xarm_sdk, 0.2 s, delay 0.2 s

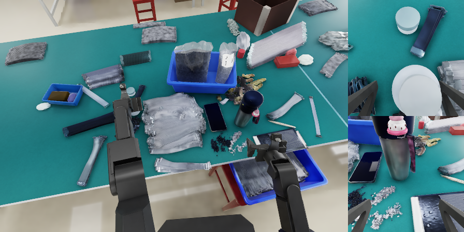R 552 -220 90, 91 2 -41, 2 -100 0, 99. L 809 363 53, 57 7 -82, 12 -99 0, 88. Base. Camera 261 135 795, 53 0 -85, -7 -100 -4
right.set_servo_cartesian([551.8, -219.9, 89.6, 179.8, -66.0, 1.3])
right.set_gripper_position(843)
left.set_servo_cartesian([809.3, 362.7, 53.3, -180.0, -35.2, 6.7])
left.set_gripper_position(749)
base.move(0.0, 0.0, 0.0)

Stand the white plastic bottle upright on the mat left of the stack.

right.set_servo_cartesian([551.9, -219.9, 89.7, 179.8, -66.1, 1.3])
left.set_servo_cartesian([807.6, 362.5, 48.1, -180.0, -34.6, 6.7])
left.set_gripper_position(750)
base.move(-0.2, -0.1, 0.0)
